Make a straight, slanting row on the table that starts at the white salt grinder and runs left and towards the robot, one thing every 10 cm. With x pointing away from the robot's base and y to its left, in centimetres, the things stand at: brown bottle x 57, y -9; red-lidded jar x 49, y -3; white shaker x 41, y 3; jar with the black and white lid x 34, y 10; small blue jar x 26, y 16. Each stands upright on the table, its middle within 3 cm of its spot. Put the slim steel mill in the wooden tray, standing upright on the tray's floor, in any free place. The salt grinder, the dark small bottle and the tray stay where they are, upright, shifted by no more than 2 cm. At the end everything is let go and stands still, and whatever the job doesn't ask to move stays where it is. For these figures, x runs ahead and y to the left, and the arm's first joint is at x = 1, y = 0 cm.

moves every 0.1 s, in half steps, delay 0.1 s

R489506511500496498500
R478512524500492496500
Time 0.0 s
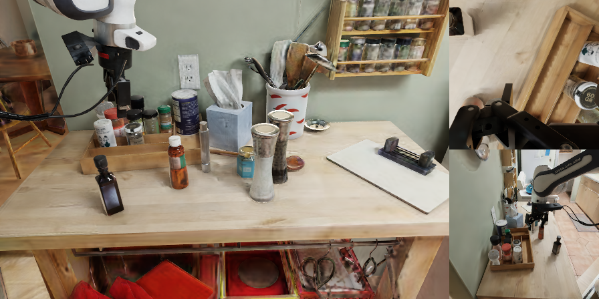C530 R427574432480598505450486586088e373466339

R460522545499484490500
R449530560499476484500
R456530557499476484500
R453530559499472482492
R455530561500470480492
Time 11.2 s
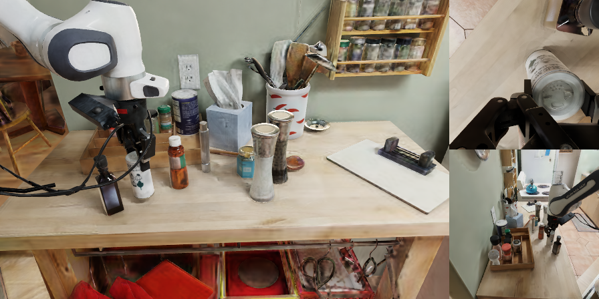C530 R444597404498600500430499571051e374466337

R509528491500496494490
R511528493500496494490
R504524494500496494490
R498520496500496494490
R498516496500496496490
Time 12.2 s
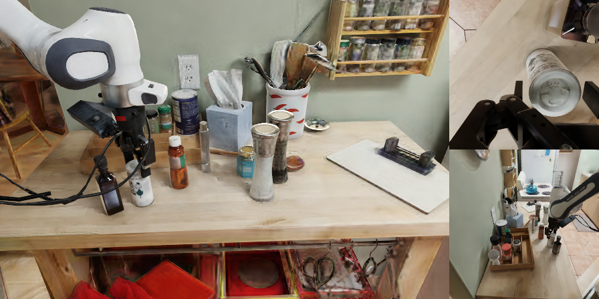C530 R444600403498600500430499571073e374466337

R500512498
R498508500
R498506500
hold
hold
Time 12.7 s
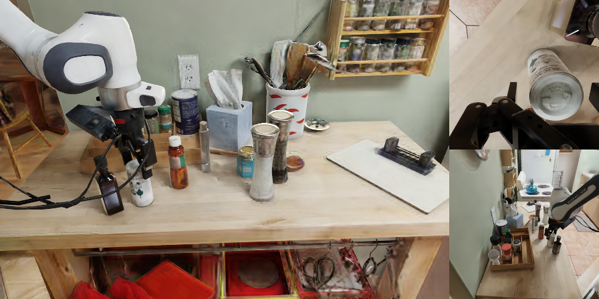C530 R444601402501600500428500569079e374466337

hold
hold
hold
hold
hold
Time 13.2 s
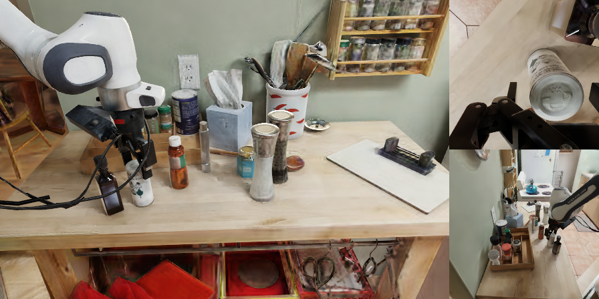C530 R444601402501600500428500570079e374466337

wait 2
R502480502
R502460502
R509426509500514502500
R515396513500526502500
R528390524500538502494
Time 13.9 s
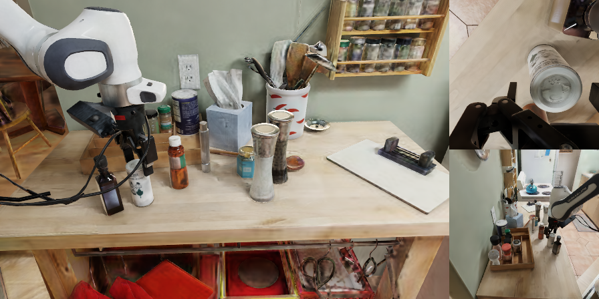C530 R445598404501600500431500572079e374466336

R538396533500544502494
R549420540498548504493
R555442542498548504500
R544466533496534506500
R542482533496528506500
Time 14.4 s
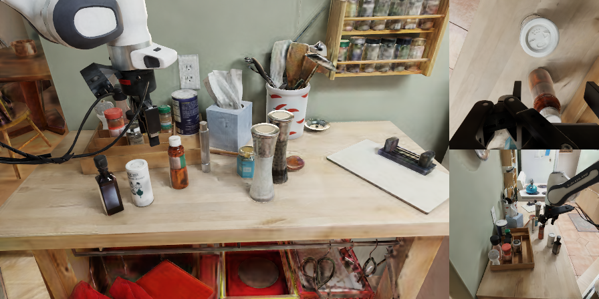C530 R453582411503600503453499588070e372466335

R538492531493524508500
R536492531494520506500
R532490527494518506500
R526490522496514506500
R519490515496510506500
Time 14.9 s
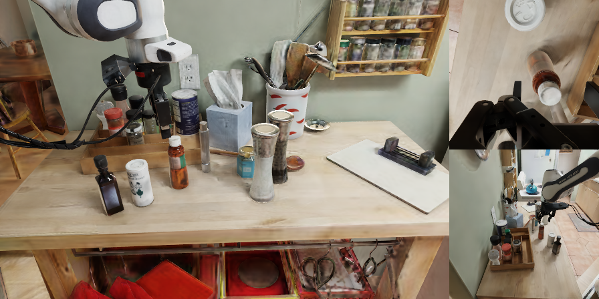C530 R460581417503600502468499595070e378467341

R515492511496508506500
R513492511496506506500
R513492511496506506500
R513492511496506506500
R511492509496504506500
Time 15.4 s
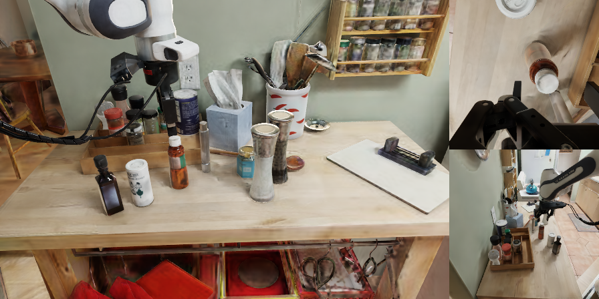C530 R464581419502600502472498596070e381467343

R506492506496502506500
R502492502496500506500
R498492500496500504500
R496492500496500504500
R498492500
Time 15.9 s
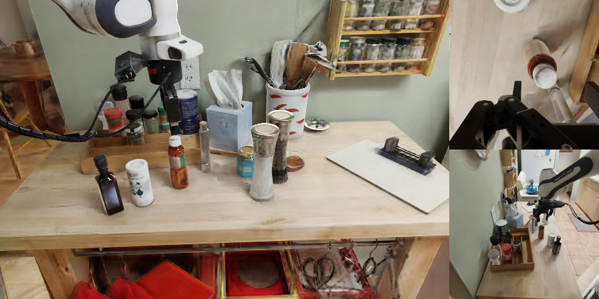C530 R465580420501600501473499596070e383467344

R498496500
hold
hold
hold
hold
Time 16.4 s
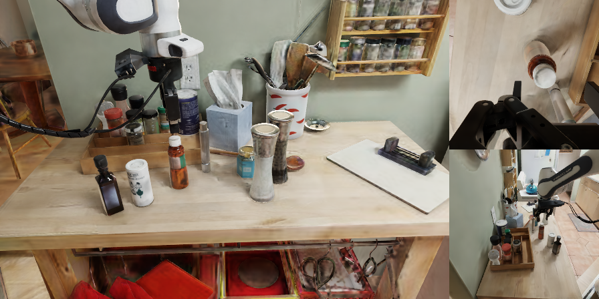C530 R464580420500600500473500596070e383468345

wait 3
R500508496
R501518492
R501542492
R501562492
R502580496
R504588498
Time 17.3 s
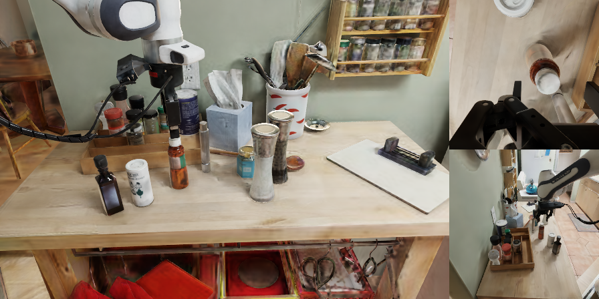C530 R464584419499600499474501596070e385468346

R504582498
R504572498
R504556500
R502544500
R502528498
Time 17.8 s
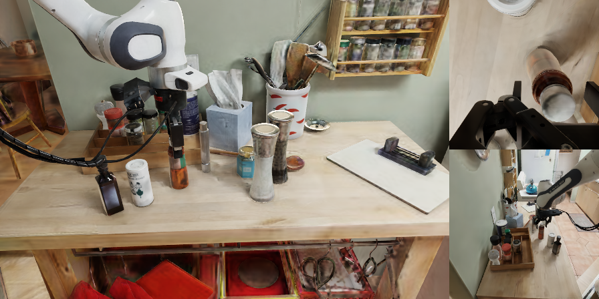C530 R465598419498600499473501596070e391470351

R500516498
R500508498
R500504498
R500504496502500496460
R498504496502500496460
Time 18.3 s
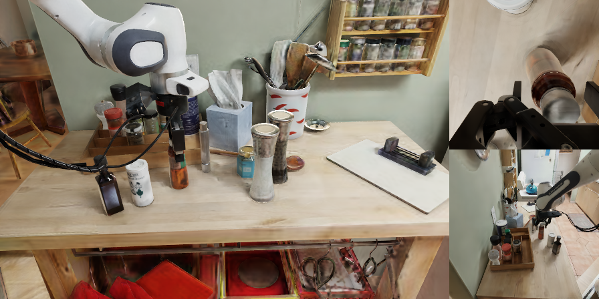C530 R465600420499600499473500596067e392471352

R496502496502500498460
R496498496500500498460
R496496496500500500460
R498494496500500500460
R498494498500500500460
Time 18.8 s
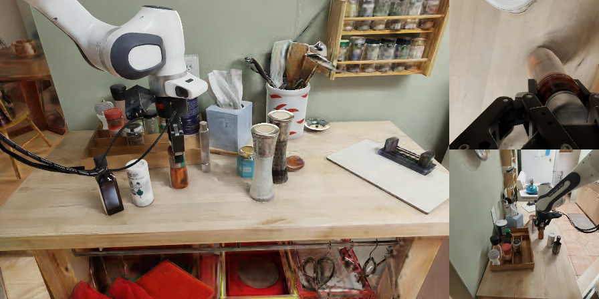C530 R465601419500600500473500596042e392471352

R498494498500500500460
R498494498
R500494500
R500494500
R502496500
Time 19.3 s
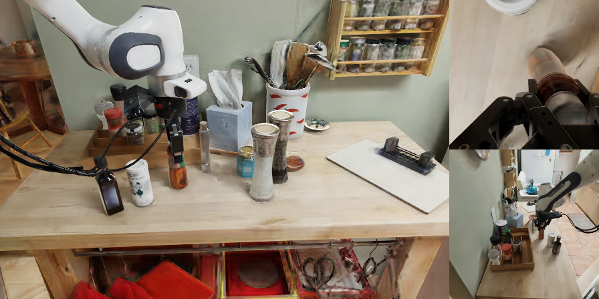C530 R465600419500600500473500596042e392471351

R500488500
R500480500
R500456500
R498436498
R498444498
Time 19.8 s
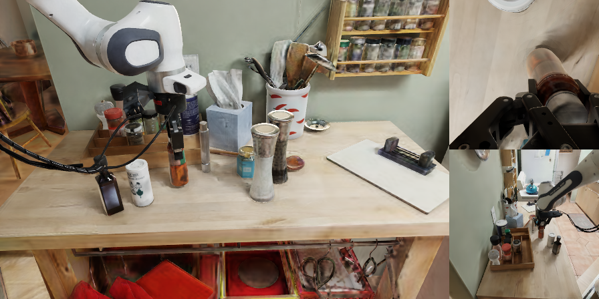C530 R465596419501600501473500596042e390470350

R498460500
R500480502
R500494504
hold
hold
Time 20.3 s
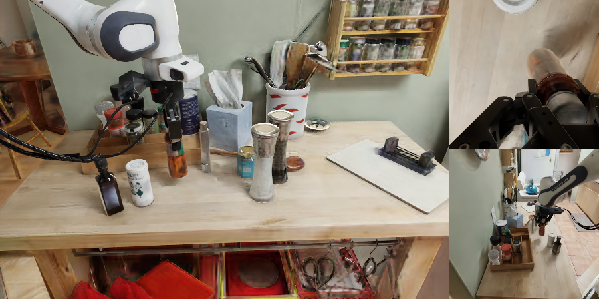C530 R465591418502600501473500596042e387469347

R502500506
R503500508
R503502508
R503504508
R502506506
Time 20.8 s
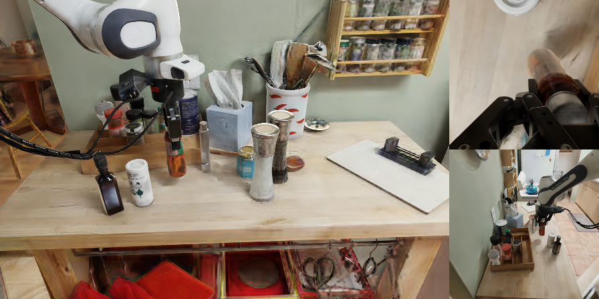C530 R465591418501600500473500596042e387469348

R500506504
R500502504
R498500502
hold
hold
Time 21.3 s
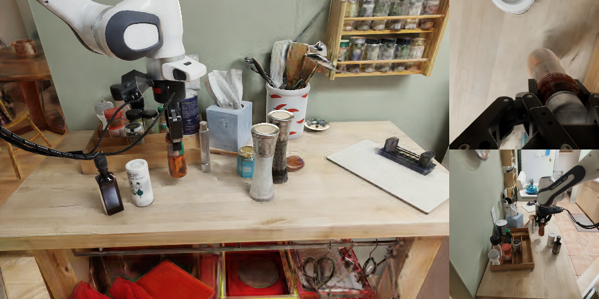C530 R465592419500600500474500596042e388469349

hold
hold
hold
R515496491500506500490
R529496482500512500490
R550494472500524500490
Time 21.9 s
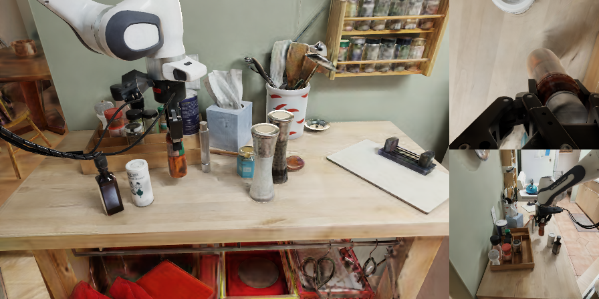C530 R466591418500600500475500597042e388469348

R567494463500536500490
R575498462498546500490
R577500462498550500490
R577506466498552500490
R579510470498554502490
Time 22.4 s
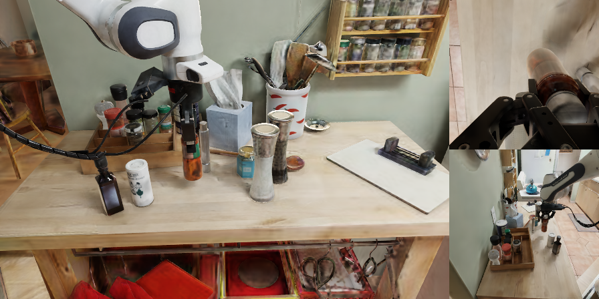C530 R478589411501600501498499600042e392470349

R583518470498554502490
R582524474498550502490
R565524483498540502490
R551534490498532502490
R539538495498526502490
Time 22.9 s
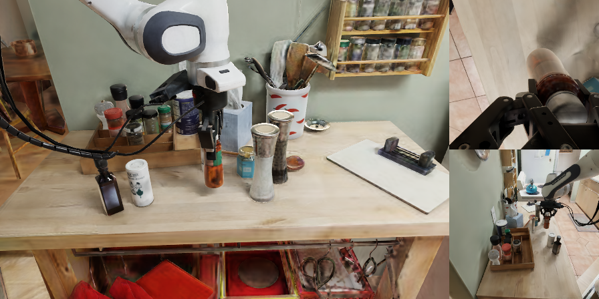C530 R491592406501600500524500597042e399473351

R530538496498522502490
R526532498500518500490
R522530500500514498490
R518526501500510498490
R516526501502508496490
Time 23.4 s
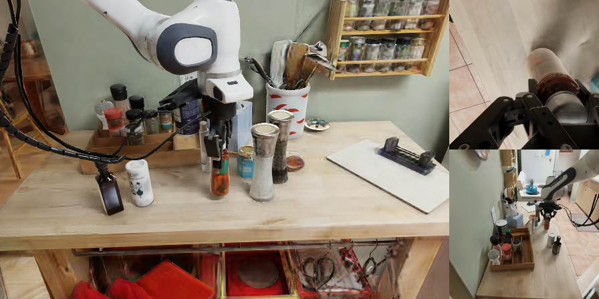C530 R493597405498600499531501595042e403475353

R514528503502506496490
R514522501502506496490
R506518502502506496490
R500512504502506496490
R500508504502506496490
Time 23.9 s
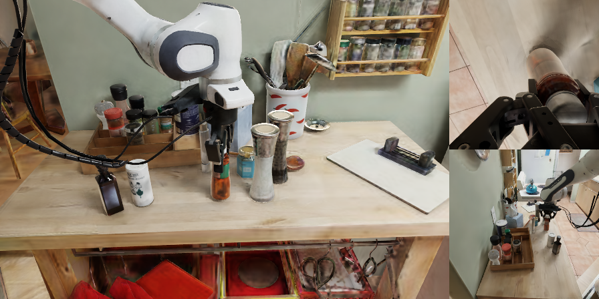C530 R494599405498600499531501595042e404476354

R500508504502506496535
R500508504502506496535
R500508504502506496535
R500508504502506496526
R498510502500504496517
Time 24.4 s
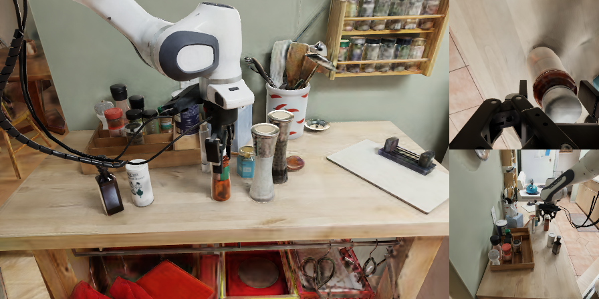C530 R494599406499600500532500595069e404476354

R496510500500502498507
R496508496
R498504494
R502502494
R502498496
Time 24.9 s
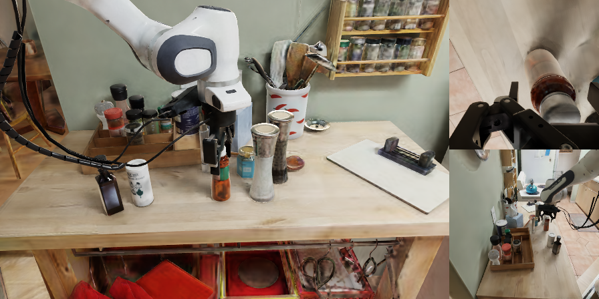C530 R494601406500600500534500594076e404476354

hold
hold
hold
hold
hold
hold
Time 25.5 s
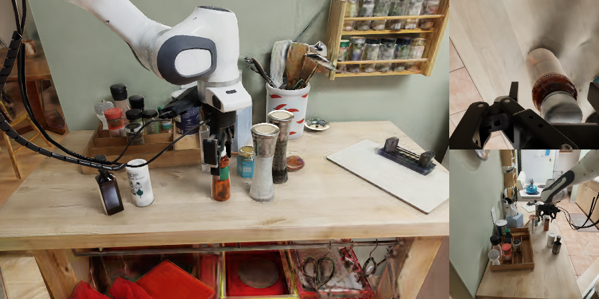C530 R494601406500600500533500594076e404476354

hold
R500478500
R500458500
R500420502
R498388502
R495378516
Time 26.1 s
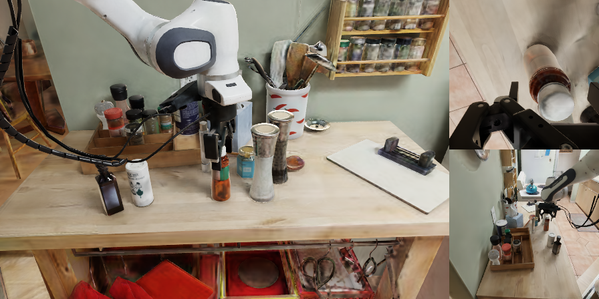C530 R495594406502600501533499594076e402474353

R492380527
R494412554
R496444574
R499472570496500506500
R514502573496500506505
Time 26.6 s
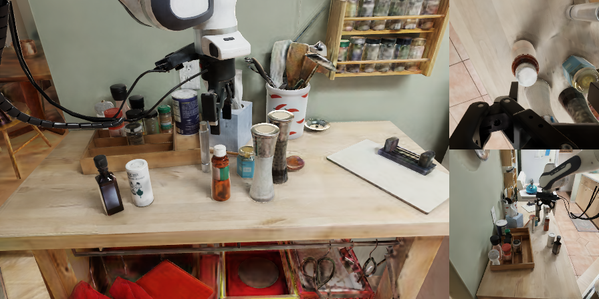C530 R494576415503600502533498594076e398473351

R534522577496500506505
R541530569496500506500
R552540558495500508500
R553544544495500508500
R552540534496500506500
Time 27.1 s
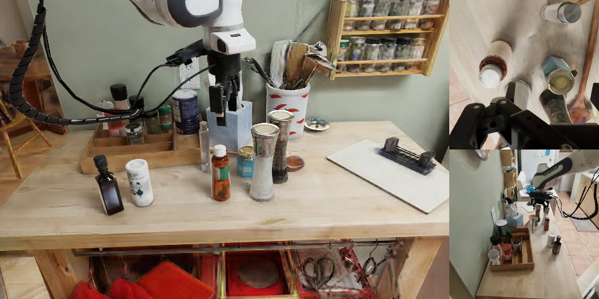C530 R499578424503600502533498594081e404476356

R546536528496500506500
R539530521496500506500
R533524515496500506500
R525522508496500506500
R522520506496500506500
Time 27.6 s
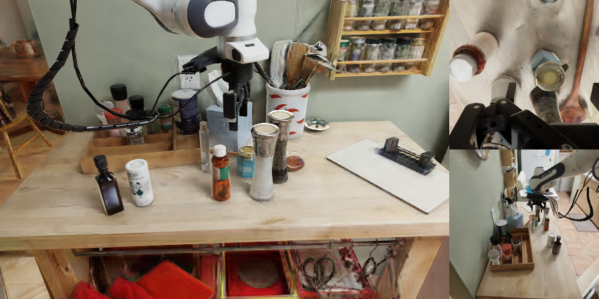C530 R506584428502600501533498594081e411482361

R520520504
R518522503
R518522501
R514518501
R510514501
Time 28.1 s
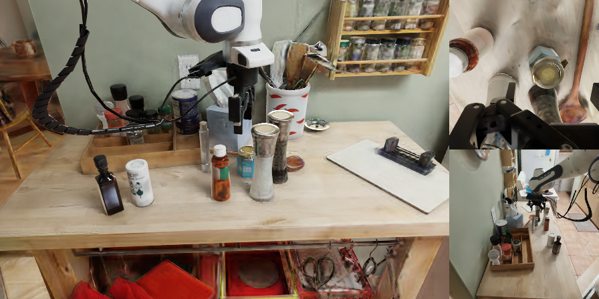C530 R509587429502600501534499594081e413484362

R506510502
R504506502
R504506502
R504506502
R504506502
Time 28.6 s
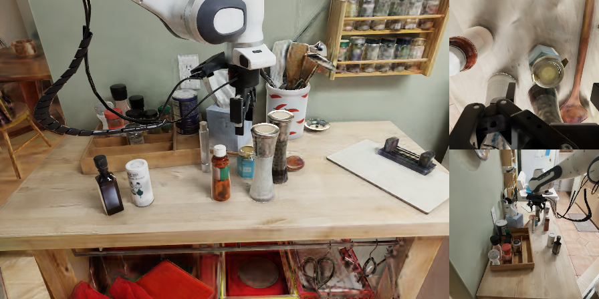C530 R509587429501600500534499594081e414485363

R502506502
R500504504
R498502504
R498498502
hold
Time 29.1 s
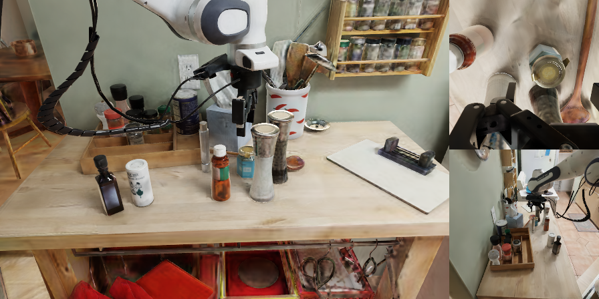C530 R510588429500600499533501594081e416486364

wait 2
R496500500
R496500502
R496500502
R496500502
R498512504
R500524506
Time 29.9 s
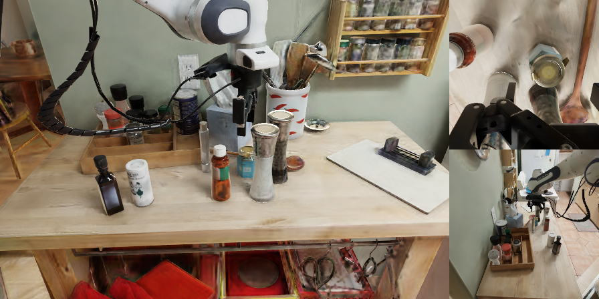C530 R510588429500600499533501594081e416487365

R501550508
R505574510
R507590511
R511598511
R509590509504500496500
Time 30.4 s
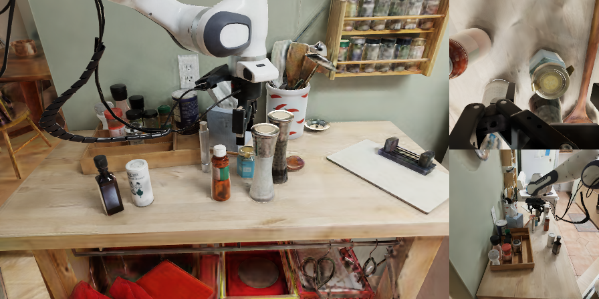C530 R509599430498600498533503594081e418490367

R510580507504500494500
R508560505504500494500
R506546504504500496500
R504528504
R504516504
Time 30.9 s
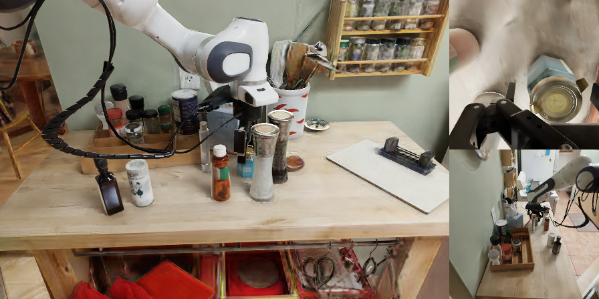C530 R510610430498600498533502594081e422494369

R504508504504500494500
R506506504504500494500
R502506502502500496460
R498504500500500498460
R498502500500500500460
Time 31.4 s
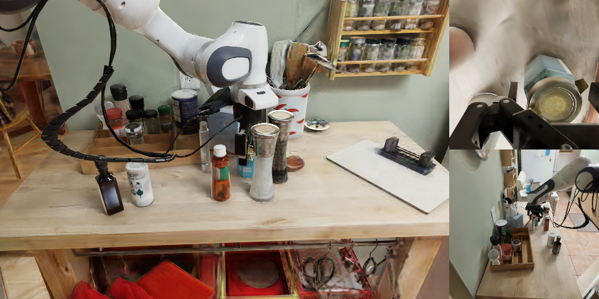C530 R511611430500600500533500594067e422495369

R498500500500500500460
R498498500500500500460
R498498500500500500460
R498498500500500500460
hold
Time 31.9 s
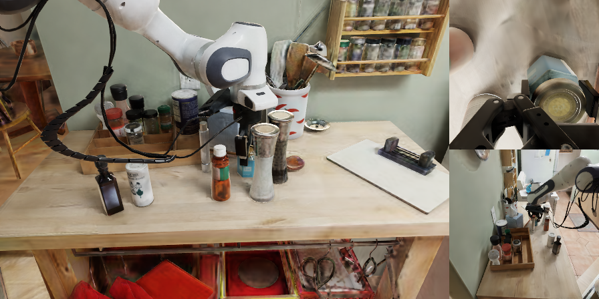C530 R511611430500600500533500594056e422494369

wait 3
R498488500
R498478500
R498454500
R498428498
R498434496
R494448494
R493468491
R493482491
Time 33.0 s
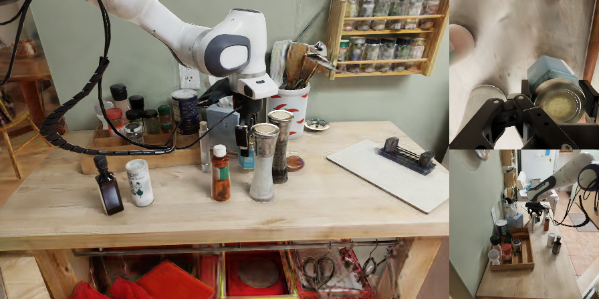C530 R511604432502600501533498594056e420492368

R493488489
R497488492
R500488496
R502490498
R502494502
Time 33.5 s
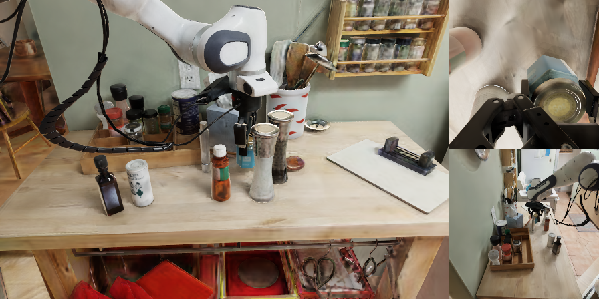C530 R510602430500600500533500594056e419491367

R504498502
R504502502
R504502502
R504502502
R504502502
R504502502
R504502502
R504502502
R504504502
R502504502
R502504502
R502504502
R502480502
R502454502
R492410497
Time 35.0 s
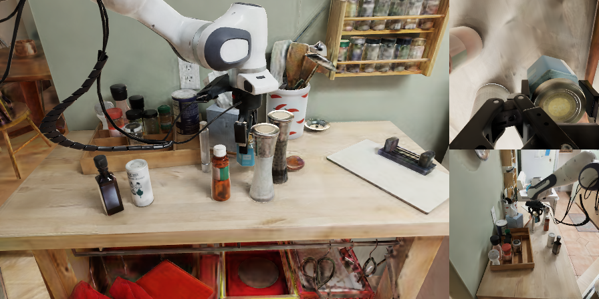C530 R511601431500600499533501594056e418490367

R481374490500498498490
R450356474
R423352462500496498490
R392368448500494500490
R368390438500492500490
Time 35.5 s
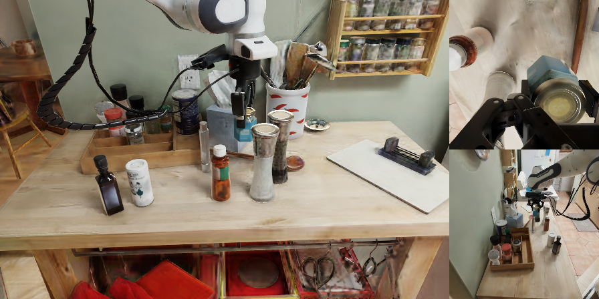C530 R506578429500600500532500595056e411483362

R390432445
R392456450
R395472454
R389478455500496498490
R408482465
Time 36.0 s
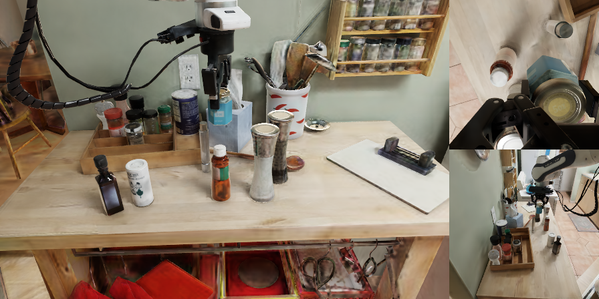C530 R492567424499600500529501596056e398473354

R404486469
R398490474500498496490
R388494475
R405496479
R405504483502500494490
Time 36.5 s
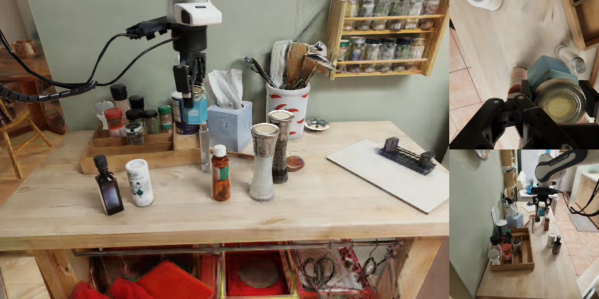C530 R475564420497600499526502597056e387469347

R403510483502500494490
R395518486503500492490
R413518489503502492490
R412522491505502492490
R410526491505502492490
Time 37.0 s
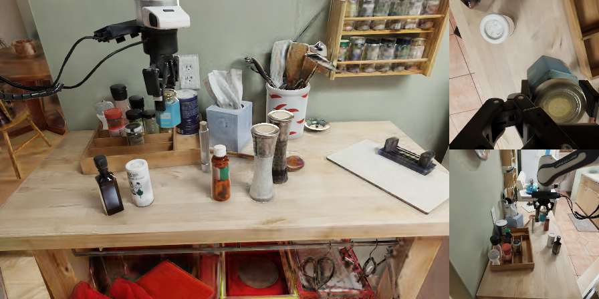C530 R459566420496600498523503597056e379467341

R404532491505502490490
R421526490505502490490
R419530490505502490490
R417532488505502490490
R409538487505502490490
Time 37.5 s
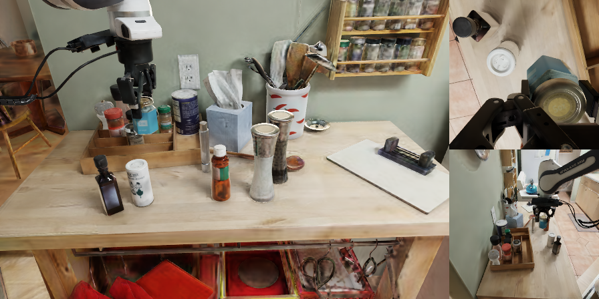C530 R445571420496600498521503598056e372466336

R425532488505502490490
R423536484505502490490
R423538480505502490490
R415544477505502492490
R429536479505502492490
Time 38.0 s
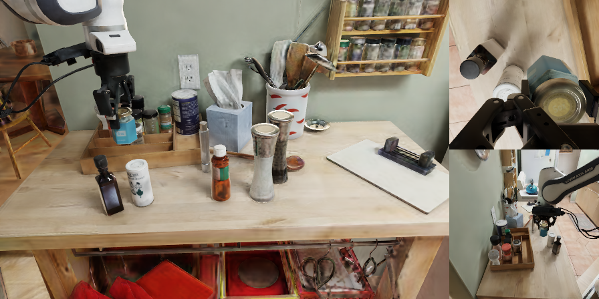C530 R432577419496600498519503598056e367466332

R430538477505502490490
R428542472505502490490
R420548468505502490490
R436540471505502490490
R438540467507502490490
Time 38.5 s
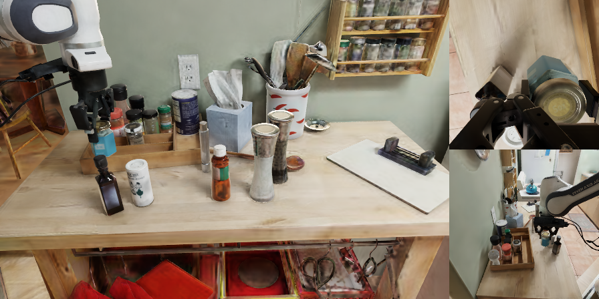C530 R417585416496600497517504599056e362467328

R437544463507502490490
R429550458507502490490
R443542463505504488490
R445544462505504488490
R445548460507504488490
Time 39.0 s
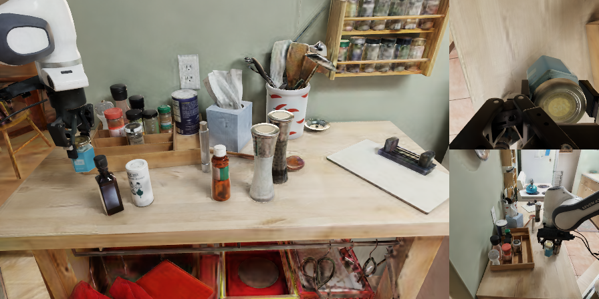C530 R405593412496600497515504599056e358467323

R439554457507504490490
R453546460507504490490
R463548465505504488490
R474548470507504488490
R478548474507504490490
